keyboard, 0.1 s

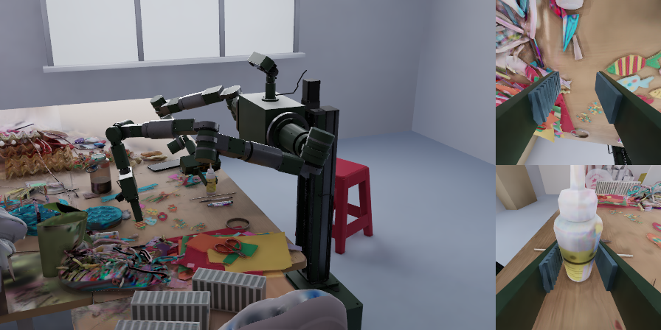R -150 785 1964, 41 36 -84, -90 0 -44, 38. L -363 760 1593, 23 97 -9, -23 14 96, 43. Base. Head 0 49. Camera 835, 0 34 94, 100 0 0

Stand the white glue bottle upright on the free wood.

R> z24 L> x1
